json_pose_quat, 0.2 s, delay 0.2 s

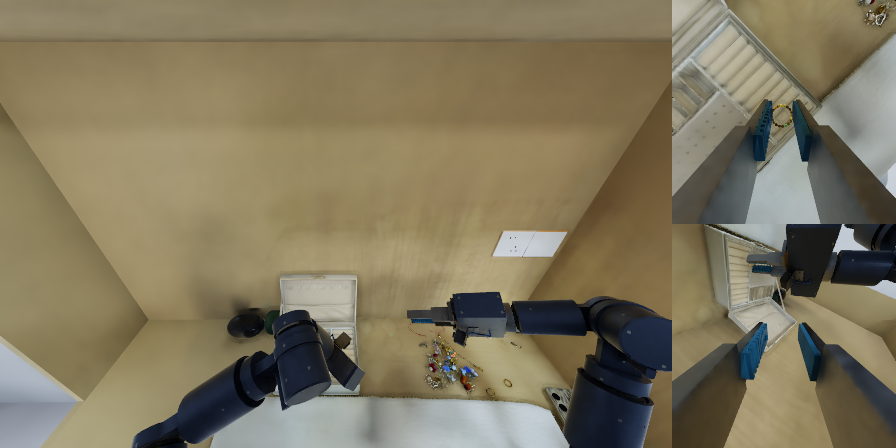R 466 -175 278, 30 87 -39, -30 48 83, 29. L 461 -18 103, 28 -29 -91, -71 -71 1, 19. Base. Camera 145 1 716, 85 0 -52, 0 -100 0
{"right": {"position": [0.466, -0.175, 0.278], "rotation": [0.210, -0.053, 0.833, 0.509], "gripper": 0.029}, "left": {"position": [0.461, -0.018, 0.103], "rotation": [0.082, 0.904, -0.375, 0.191], "gripper": 0.019}, "base": [0.000, 0.000, 0.000]}

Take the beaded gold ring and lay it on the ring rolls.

{"right": {"gripper": 0.028}, "left": {"position": [0.464, -0.019, 0.090], "rotation": [0.084, 0.902, -0.377, 0.193], "gripper": 0.013}}
